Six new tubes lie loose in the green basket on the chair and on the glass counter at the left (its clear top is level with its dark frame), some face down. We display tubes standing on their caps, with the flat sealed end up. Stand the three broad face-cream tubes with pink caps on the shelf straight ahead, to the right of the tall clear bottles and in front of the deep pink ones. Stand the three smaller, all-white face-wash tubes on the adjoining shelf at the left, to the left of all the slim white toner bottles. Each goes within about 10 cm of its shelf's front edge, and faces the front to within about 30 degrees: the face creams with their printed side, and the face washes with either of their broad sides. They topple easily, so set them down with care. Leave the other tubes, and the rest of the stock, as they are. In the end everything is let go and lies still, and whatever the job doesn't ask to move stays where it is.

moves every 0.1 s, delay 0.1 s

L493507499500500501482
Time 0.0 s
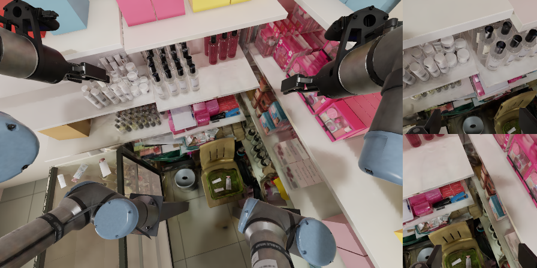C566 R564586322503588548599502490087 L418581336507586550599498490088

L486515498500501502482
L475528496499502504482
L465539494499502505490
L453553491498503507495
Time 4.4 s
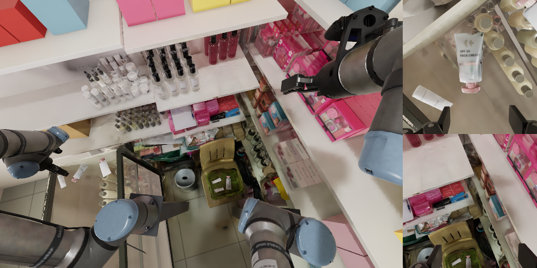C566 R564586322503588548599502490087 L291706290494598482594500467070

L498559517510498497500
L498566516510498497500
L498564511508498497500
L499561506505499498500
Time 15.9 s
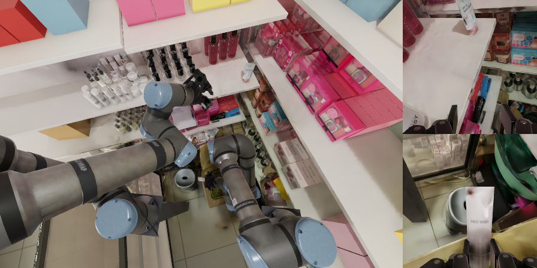C566 R490804292449583522517484597026 L499637360549572549550523417053

R445389524507510541490 L405517432482535508500
R448387524507507542490 L407520430483534506500
R451386524506506542490 L409523429483533504500
R455385524506503542490 L416529429484531502500
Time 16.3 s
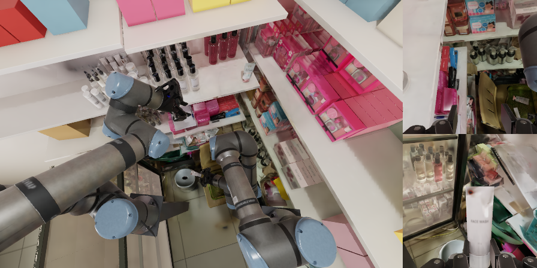C566 R477778298426559533531486594026 L476642344552582522521512403053

R459384524506501542490 L423535430485530500500
R463383524506499541490 L447543440487524499500
R466382524507497541490 L467549450490519498500
R470382524507494540490 L489546466494512498500
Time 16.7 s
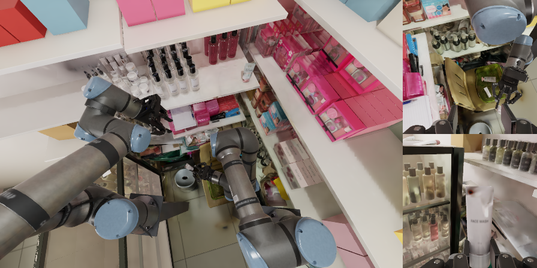C566 R466751305412528537537494593026 L457651328553585498496500400053

R472381524507492540490 L504542478496507499500
R476381523507489539490 L508529488498503499500
R479381523508487539490 L508518494
R483383522508485537490 L506510497
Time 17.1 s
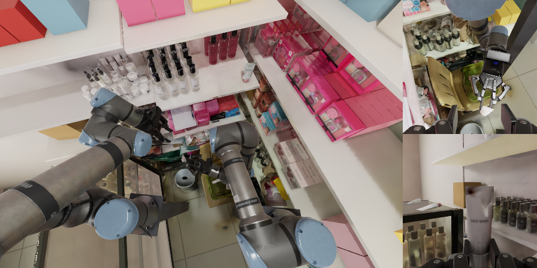C566 R460722312406495534534500594026 L456661322554584490488496401053

R486385522508483536490 L503505499
R490395519507483533490 L502502499
R493404517507483530490
R496421513506485524490
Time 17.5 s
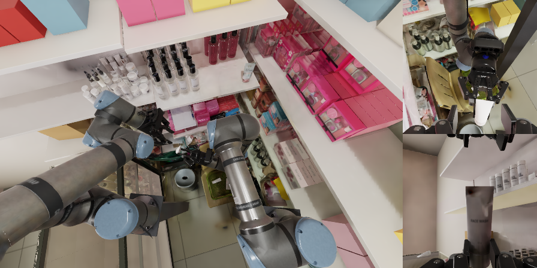C566 R456695318409465521522503598026 L457663321554584490488495401053

R498434510505487520490
R499454506504490514490
R500471503502494509490
R500483501501496505490
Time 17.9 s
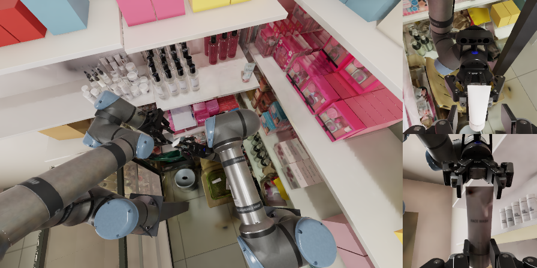C566 R456679321415448510511502599026 L457663321554584490488495401053

R499491499501498502490
R499494499
R499496498
R499497498
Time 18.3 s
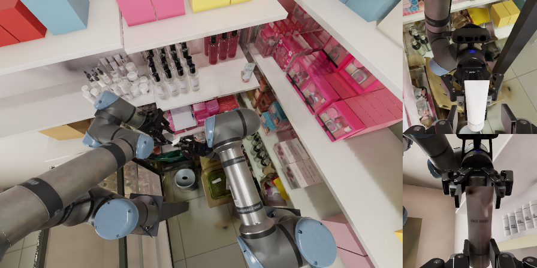C566 R456676321416446508509501600026 L457663321554584489488495401053

R499499498
R499500499
hold
hold
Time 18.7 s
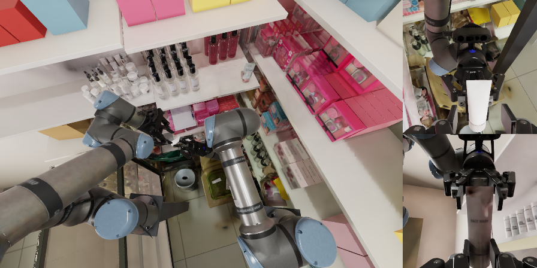C566 R455676321416446507508501600026 L457662321554584490488495401053

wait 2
L505506499
L509511497
L513518496
L516523494
L515522495
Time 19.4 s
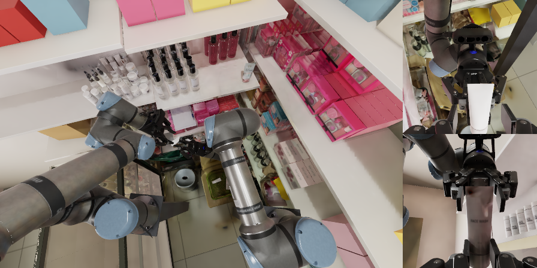C566 R455676321416446507508501600026 L459664321554584490488496401053

L513521495
L509515496500500500460
L505510497500500500460
L503506498500500500460
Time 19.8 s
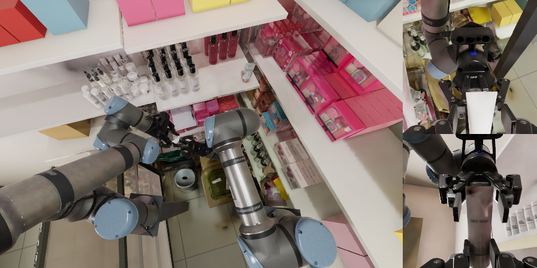C566 R455676321416446507508501600026 L462669320554584490488496401053

L501504498
L500502499500500500460
L500502499500499501471
R500499499500500500524 L499502499500500501471
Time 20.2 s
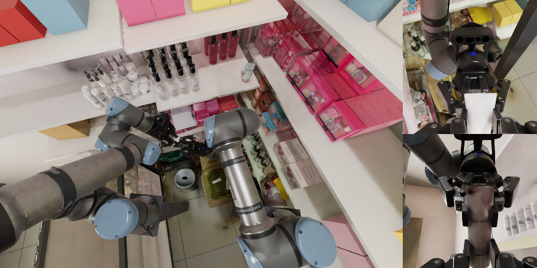C566 R455676321416446508508501600026 L463670320554583490488496401029

R500499499500500500524 L499502499500500501471
R500499499500500500524 L499501499
R500499500500500500524 L499501499
R500499500500500500522
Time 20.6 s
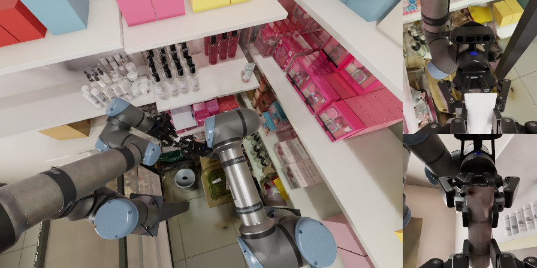C566 R455676321416446508508501600036 L463670320554584491488497401029

R500499500500500500506
hold
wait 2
R508506499 L495492500
R516511499 L491484501
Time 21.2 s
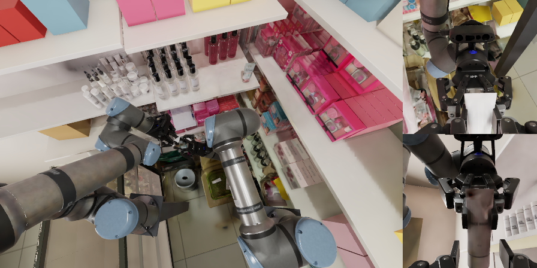C566 R456676321416446508508501600050 L463670320553584490488496401029

R531520497 L477474505501496499490
R544529496 L466466511502491498490
R556543497493500502500 L446464518505480496490
R564555499485501504500 L430463524508471495490
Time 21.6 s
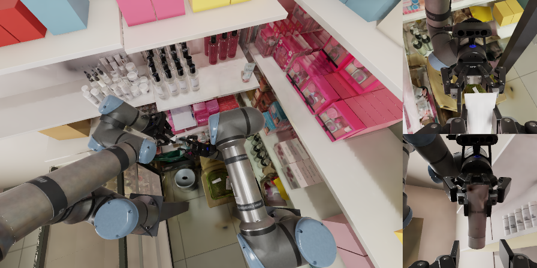C566 R462679320416446507508501600050 L458665321554584492491497400029

R566568503473501508500 L415466529512461494490
R567577507463502512500 L404470531514454493490
R563581509456502515519 L398473531515450493490
R559583511451503517519 L393474530516448492490
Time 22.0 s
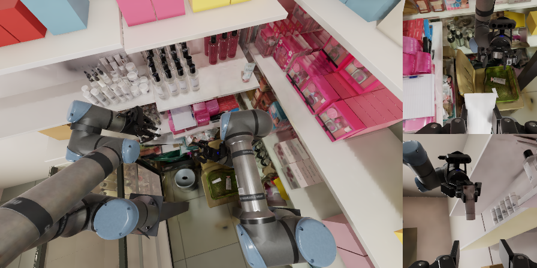C566 R477694321419444519508520598050 L439657328557581516520505402029

R554583512449504518519 L390475528516447492490
R551584512448504519519 L388475526516447492490
R548584512448505520509 L386475523516447492490
R546585512448506521500 L384475521516447492490
